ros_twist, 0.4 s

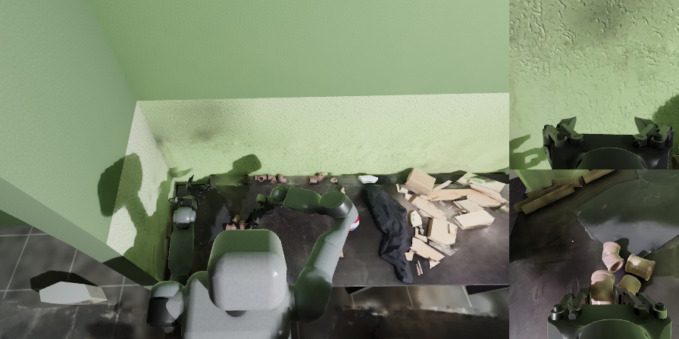R 426 -13 71, -22 58 -79, 96 -1 -27, 34. L 653 219 219, 95 -13 -28, -14 -99 -1, 89. Camera -87 -47 1479, 53 -1 -85, -2 -100 1

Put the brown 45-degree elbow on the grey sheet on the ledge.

right_twist: {linear: {x: 0.039, y: -0.045, z: 0.001}, angular: {x: -0.08, y: -0.10, z: -0.20}}
right_gripper: {position: 0.023}
left_twist: {linear: {x: 0.000, y: 0.000, z: 0.000}, angular: {x: 0.00, y: 0.00, z: 0.00}}
left_gripper: {position: 0.089}
